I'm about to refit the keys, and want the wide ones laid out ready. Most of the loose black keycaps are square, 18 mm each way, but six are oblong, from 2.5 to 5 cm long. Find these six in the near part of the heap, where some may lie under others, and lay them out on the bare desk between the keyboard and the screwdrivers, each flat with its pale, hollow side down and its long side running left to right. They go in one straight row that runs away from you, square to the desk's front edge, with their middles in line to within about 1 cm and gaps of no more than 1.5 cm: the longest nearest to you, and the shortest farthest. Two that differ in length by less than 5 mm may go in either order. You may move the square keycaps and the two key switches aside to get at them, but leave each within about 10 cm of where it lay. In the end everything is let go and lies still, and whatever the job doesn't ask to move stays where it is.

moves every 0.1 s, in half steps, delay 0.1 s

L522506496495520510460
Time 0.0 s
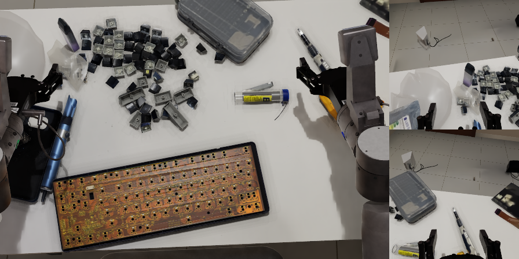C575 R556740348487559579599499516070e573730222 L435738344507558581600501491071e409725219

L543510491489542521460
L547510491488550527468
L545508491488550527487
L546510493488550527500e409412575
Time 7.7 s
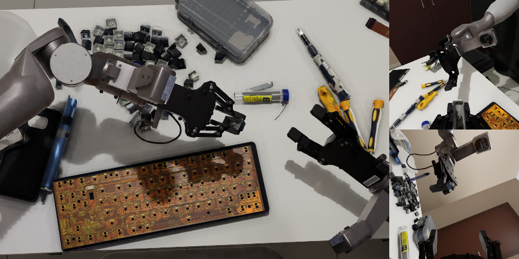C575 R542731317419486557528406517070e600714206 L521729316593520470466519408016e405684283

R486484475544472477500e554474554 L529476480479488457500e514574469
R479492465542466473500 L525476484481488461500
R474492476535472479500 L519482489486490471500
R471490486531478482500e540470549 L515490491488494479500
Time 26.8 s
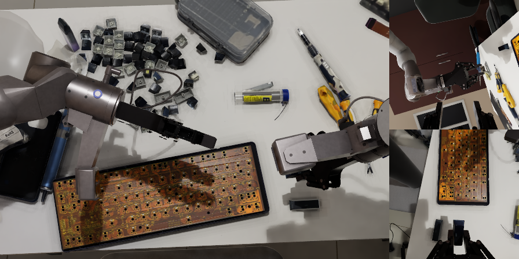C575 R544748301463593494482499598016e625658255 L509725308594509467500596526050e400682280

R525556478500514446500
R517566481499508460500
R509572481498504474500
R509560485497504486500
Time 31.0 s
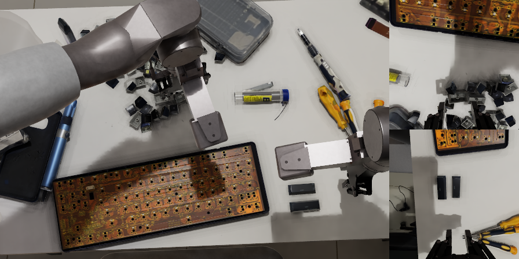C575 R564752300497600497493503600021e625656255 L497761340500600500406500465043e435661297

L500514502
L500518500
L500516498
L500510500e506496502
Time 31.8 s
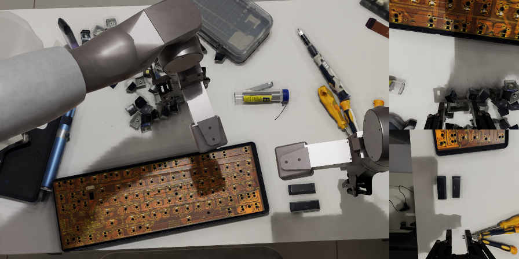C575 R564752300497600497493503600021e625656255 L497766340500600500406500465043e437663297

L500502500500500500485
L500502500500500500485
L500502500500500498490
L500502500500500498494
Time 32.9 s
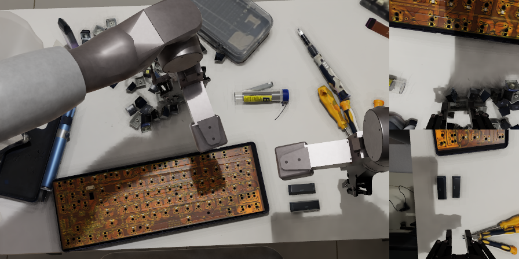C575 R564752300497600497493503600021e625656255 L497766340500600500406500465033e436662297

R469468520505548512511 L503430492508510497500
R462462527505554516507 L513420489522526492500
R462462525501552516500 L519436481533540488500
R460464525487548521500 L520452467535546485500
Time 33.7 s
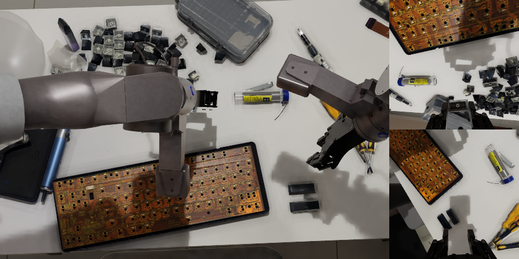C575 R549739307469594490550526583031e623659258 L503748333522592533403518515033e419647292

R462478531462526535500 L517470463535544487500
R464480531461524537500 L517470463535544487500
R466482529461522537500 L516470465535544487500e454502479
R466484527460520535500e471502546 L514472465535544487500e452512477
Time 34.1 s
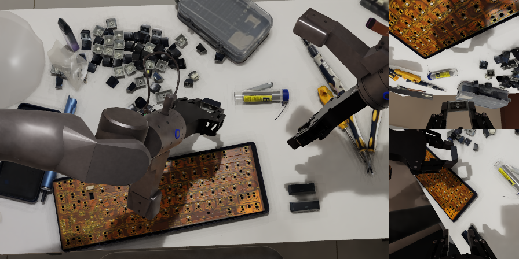C575 R540733312442577473551560561031e620660265 L508742326544578545416518551033e411644288

R464486525460520535500e467504546 L517476463533544486500
R464486527460520533500 L517478463533544486500
R462488525460520535500 L514476467533542488500
R457498513466516531500 L510478473529536490500e458530479
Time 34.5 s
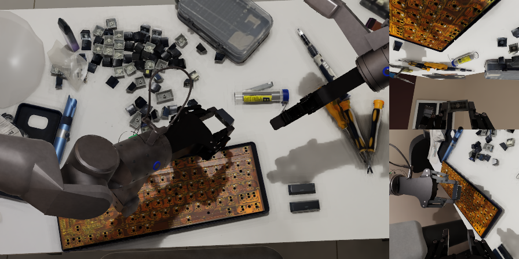C575 R532728317420549464538587533031e614663274 L513736319567560545440507580033e404646285

R454506505472512524500 L510478477527532490500e456540477
R460508497485506513500 L509484483517522491500
R469512492 L507488489514516493500
R484506495e494494506 L502494498508508497500e485518491
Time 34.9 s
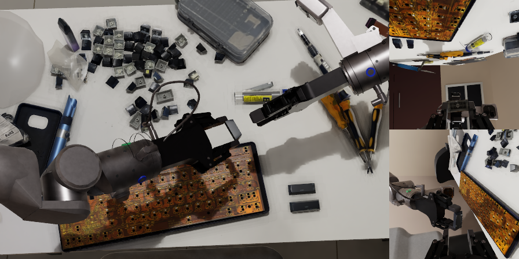C575 R524729317412531463527595516031e610668278 L516732314579548538459496591033e398651282

R492500499e494490506 Le485518491
L498496504
L500496504
hold
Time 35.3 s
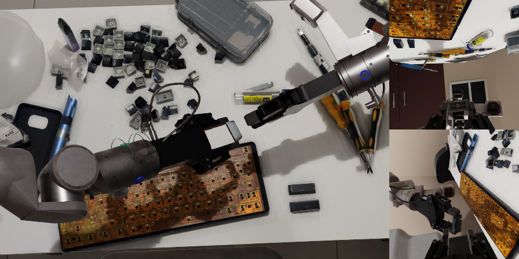C575 R523729317412531463527595516031e609668278 L515732313580547537461494592033e396653281

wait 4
R490504495500500500496
R481508489
R481506487
R485504489
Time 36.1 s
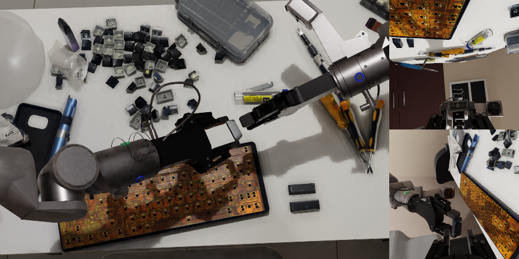C575 R520730316412531464527595516028e609668279 L516731314580547537461494592033e396653281

R485504491
R485506491
R492504495e495488508
R492502495e495486508
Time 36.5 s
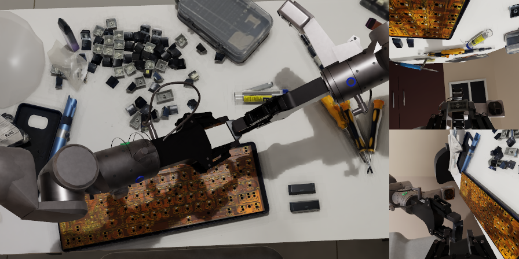C575 R518731314412531464527595516028e609668279 L516731314580547537461494592033e396653281

R492504495
R487504493
R492504495
R496502496
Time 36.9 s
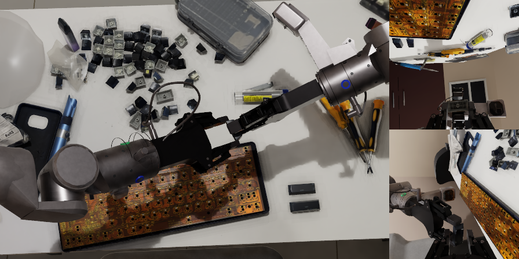C575 R516731314412531464527595516028e608667280 L516731314580547537461494592033e396653281

R500500498500500500482
R500500500500500500482
R500500500500500500488
R500500500500500500494
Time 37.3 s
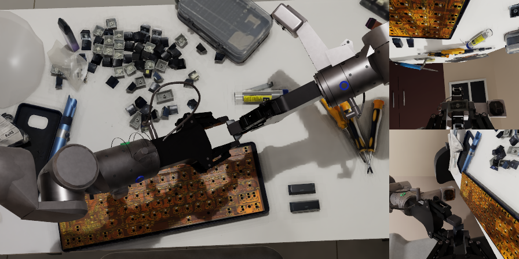C575 R515731313412531463527595516016e608667280 L516731314580546537461494592033e396653281

R500500500500500500494
R500500500500500500494
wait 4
L500500500500500500514
L500500500500500500509
L500500500500500500505
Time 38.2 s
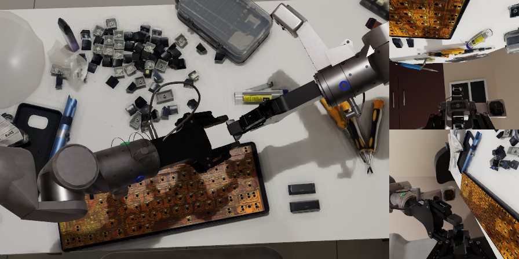C575 R515731313412531463527595516016e608667280 L516731314580547537461494592040e396653281

hold
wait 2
R529496508504496498490 L490494495
R555490518508494495490 L481490491
R561504516523482484504 L459486487494494502500e451506455
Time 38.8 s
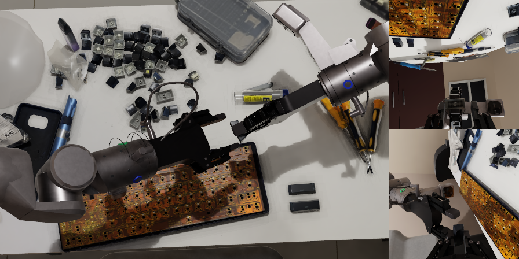C575 R519731314413532462527595518016e608666280 L514731313580546537461494592042e394652279

R554520500534470477500 L441482486488486505500e437508438
R540524493540464477500 L450496506476472508494
R535526489540464477500 L466512525469462512494
R531528486538462477490 L476520534467460514500
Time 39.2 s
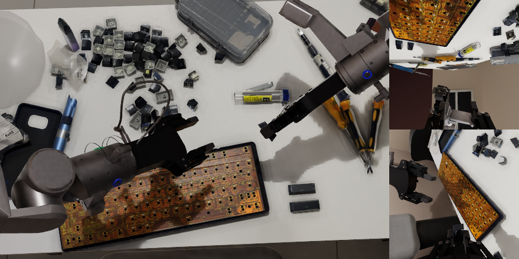C575 R530736313429555456534582546016e608660280 L504731314571556542447504585039e387652272

R529530486538462477490 L482522531467460514500
R527530484540462477504 L483524537469460516500
R527528482540462477500 L485526537467462516500e537508535
R529528482538464477500 L485530537467460514500e541512537
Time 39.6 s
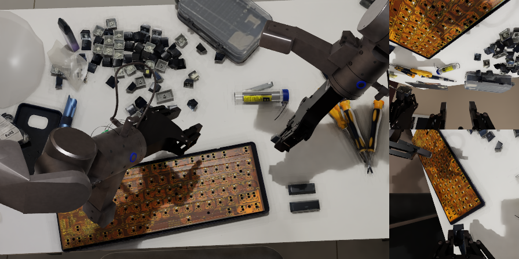C575 R537743311453578459530558576016e609655279 L498736321550575544423515562037e393651277

R529530482538464477500 L487530539467460514500
R529532482538462477500 L487532537467460516500
R527534480538462477500 L485530541467458516500
R527538480538462477500 L485532539467460516500
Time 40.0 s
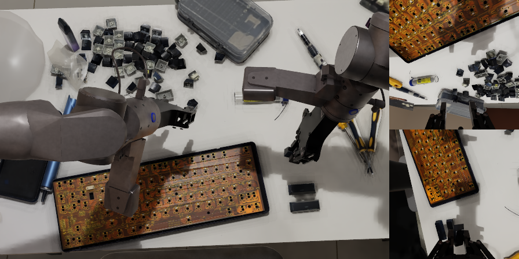C575 R543751308478594475515529595016e611651277 L494743328528590534406517531037e402652285

R526540478538462475500 L485532541467460516500
R521550480529470482500e508528495 L485536541465458515500
R513560481517480489500e506544500 L483536541465458515500
R505554486506492496500 L483536537471462514500
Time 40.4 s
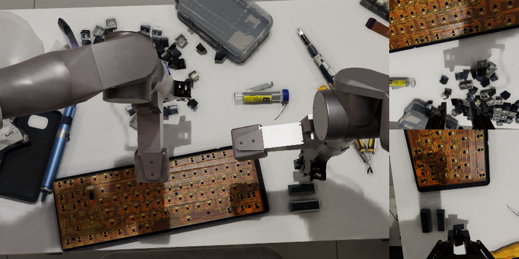C575 R548760306496600496494503600016e612652276 L490749335509598515401510497037e415655292

R499538488 L486534533475466514500
R500518498 L493534519483480509500
R500506500 L499534510492490505500
Re504510496 L500522500e518496505
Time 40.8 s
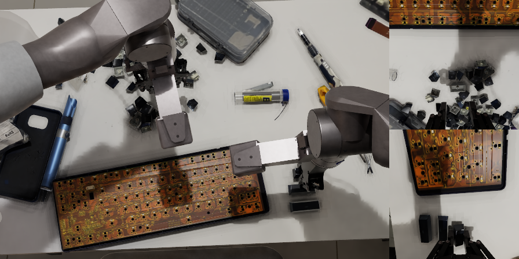C575 R549766304497600497492503600016e612657277 L488755341500600501403501477037e425659295

Re504510496 L498510496e510488501
L496500502
hold
R502506502
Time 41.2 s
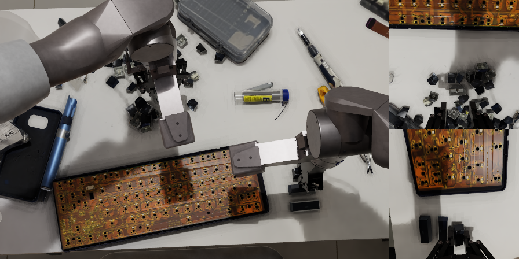C575 R549767304497600497492503600016e612658276 L488757340500600500403500476037e427659296

R502514502
R500516500
R500514498 Le508484501
R498508498500500500514 Le508484501
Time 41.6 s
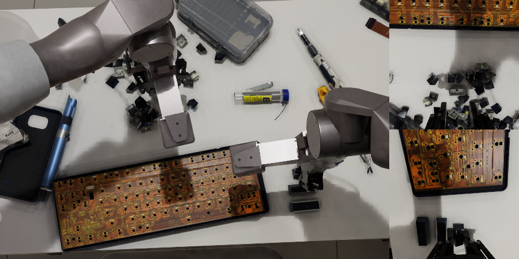C575 R549768305497600497492502600016e612659277 L488758340500600500403500476037e427659296

R498504498500500500505
hold
hold
hold
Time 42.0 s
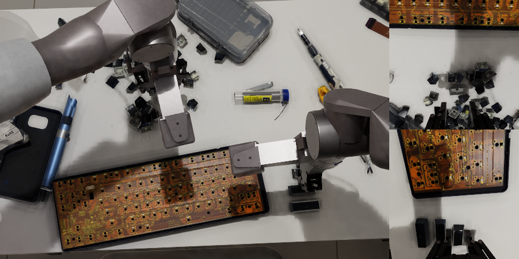C575 R549769305497600498492502600021e611659277 L488757340499600500403500476037e428657296

hold
hold
R500494502
R500488506
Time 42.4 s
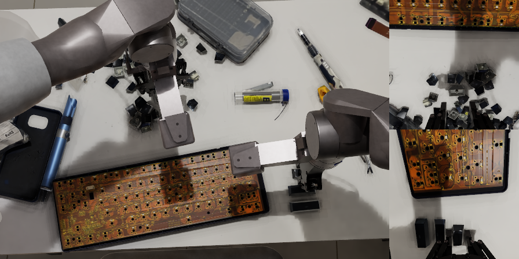C575 R549769305497600497492502600020e612659277 L488758340500600500403500476037e428657296

R501472508
R498460506
R502448504e517486481 Le508486499
R504438504e520482474 Le508484501
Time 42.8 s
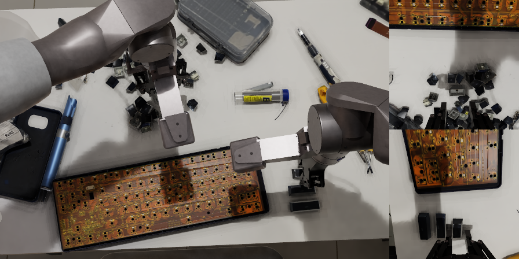C575 R549764305498600497492503600020e613656275 L488758340500600500403500476037e428657296

R519444507 L496498502
R533454510
R535468508
R527476506
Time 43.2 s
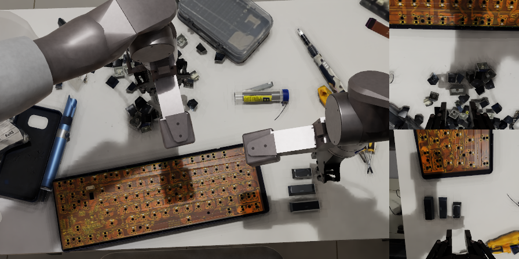C575 R554754306498600497492503600020e617653270 L488757340500600500403500476037e429655296

R512486503
R502494502
hold
hold
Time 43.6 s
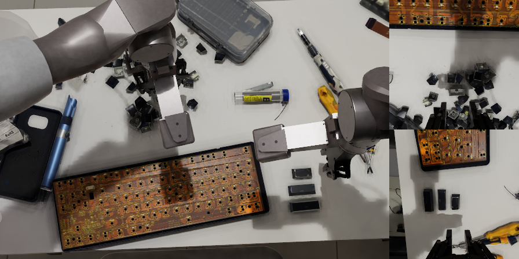C575 R556752306498600497493503600020e618652267 L488757340500600500403500476037e429655296

hold
L502518500
L500532502
L498538498
L498532498
L500526498
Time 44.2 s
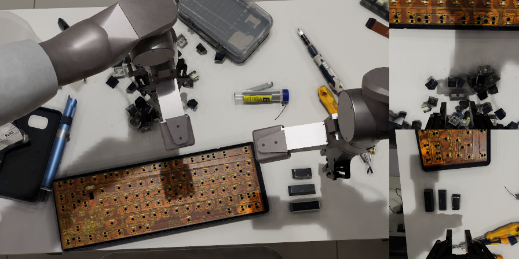C575 R556752306497600497492503600020e618652267 L488762341500600500403500476037e430657296

L500522498
L498520498500498498500
L498516498
L496516498
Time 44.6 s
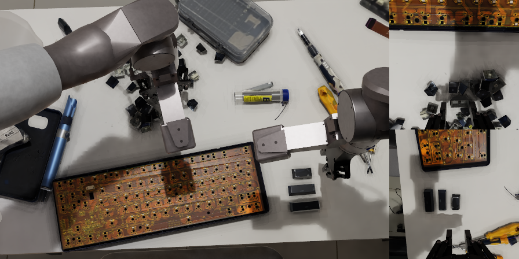C575 R556752306497600497492502600020e618652267 L488766341501600500403501476037e431660296

L498518500
L498516500
L500508498
L500504498
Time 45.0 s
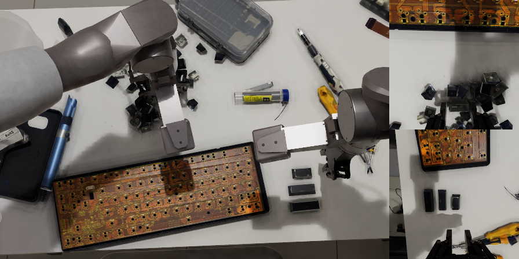C575 R556752306497600497492502600020e618652267 L488768341501600500403501476037e431661296

L500504498500500502488
L498504500500500500488
L498502500500500500492
L498502500498498500495
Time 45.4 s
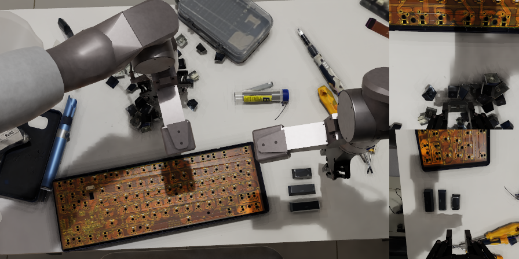C575 R556752306497600497492502600020e618652267 L488768341501600501403501476031e432661296

L498502498498500500495
L498502498500500502495
L500502498500500500505
hold
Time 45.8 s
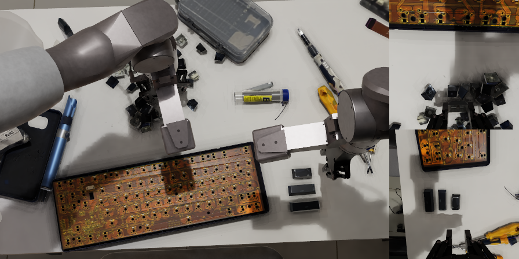C575 R556752306497600497492502600020e619652267 L488768341500600500403501475031e431661296

hold
hold
R486488503500500524512 L502468496500500496500
R473476508499500548512 L506434494501500492500
R475470514498504558508 L521416490510502471500
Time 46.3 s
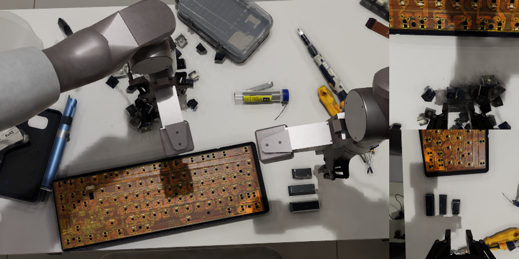C575 R553750306485599497490502599027e621653263 L488766339502600499403502475031e428660296

R477472516498506558500 L537420479515502453500
R479474514496506556500 L536434467512502445500
R479474514496504556500 L540440465512502445500
R479476516496504556500 L538446465512502445500
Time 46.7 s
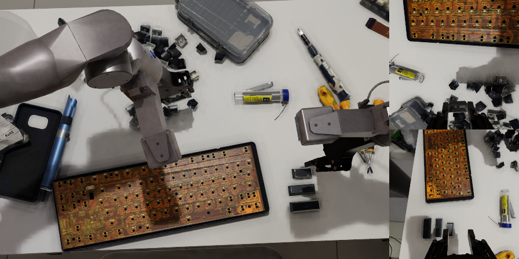C575 R546743309445583496490499600031e626658251 L495752335534594508409535479031e410655290

R479478514496504554500 L539450461512502445500e416538448
R479480512496504554500 L535454461510502445500e426548447
R477480510496504554500e492528523 L539456461510502443500
R477484510494502555500e486536533 L537458463510502445500
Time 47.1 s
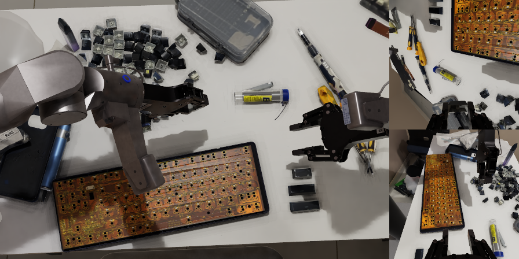C575 R540735311415553496492496600031e626661251 L504742327568572514430570486031e395662280

R473484508494502557500 L535460461510500445500
R469486508494502555500 L533458464510500445500
R466486506494500555500 L533460462510502447500
R460488505495500544500 L532466468509502453500
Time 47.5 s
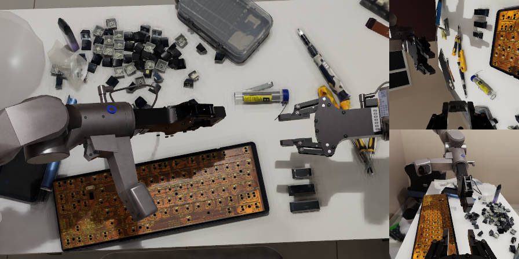C575 R533728314401513496495495600031e622669260 L512732320591537518463593494031e389671273

R454496503496500534500 L526472474507500457500
R458496501497500520500 L521478482506500468500
R466504498496500506500 L515486487504500478500
R482502499e500512496 L508490497503500490500
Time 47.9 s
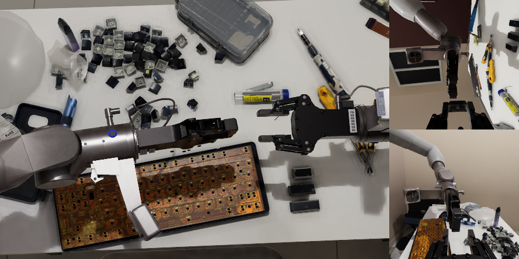C575 R525726315400492496496495600031e617677267 L517727314598510518490599499031e390679272

R492502497e501510492 L504498502
L500496506e500508496
L500496506e498508496
L498496506
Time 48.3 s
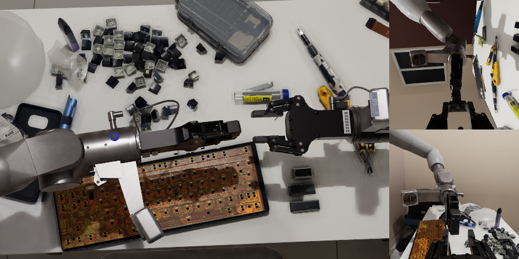C575 R524726314400492495496496600031e617678266 L518726313598507518492600500031e390681272

L500498506
L500498504
hold
hold
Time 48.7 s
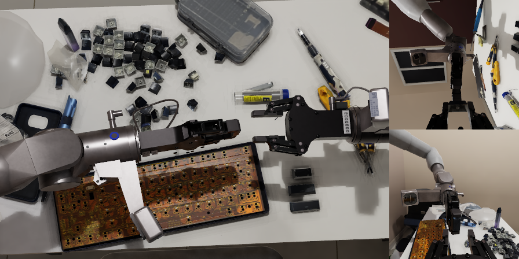C575 R524726314400492496496496600031e617678266 L517726314598507518492600500031e390682271

hold
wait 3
R488498499500500500495
R478496498500500500495
R478494496
